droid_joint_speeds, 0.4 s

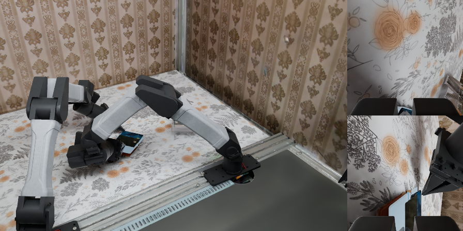R joints 66 139 98 -60 63 21, 280 -25 16, 78 -44 -45, 31 -35 88, 2. L joints -30 137 103 -29 40 -39, 371 -56 22, -2 -73 -68, 0 -68 73, 0. Camera -630 252 762, 74 -39 -55, -47 -88 0

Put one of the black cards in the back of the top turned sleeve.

[-0.02, 0.00, -0.01, 0.02, 0.00, -0.01, 1.00, 0.00, 0.00, 0.00, 0.00, 0.00, 0.00, 1.00]
